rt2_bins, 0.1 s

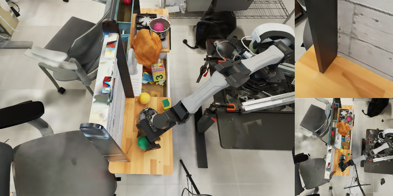R 578 381 147, 72 47 -51, 55 -83 0, 74. Camera 541 588 1033, 3 -45 -89, -100 -7 0

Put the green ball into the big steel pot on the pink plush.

0 128 128 128 128 128 128 0
